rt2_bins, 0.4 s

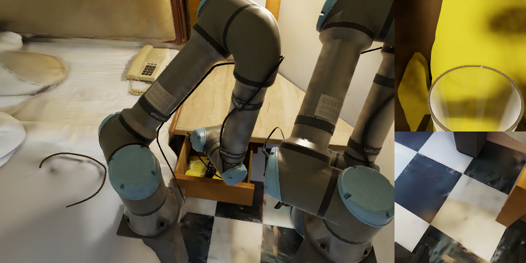R 199 -105 71, -32 40 -86, 86 50 -8, 88. L 322 147 44, 1 38 -93, -100 3 0, 80. Camera -328 2 1023, 65 17 -74, 17 -98 -8

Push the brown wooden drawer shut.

0 128 128 128 128 128 128 0 128 125 146 128 128 128 21
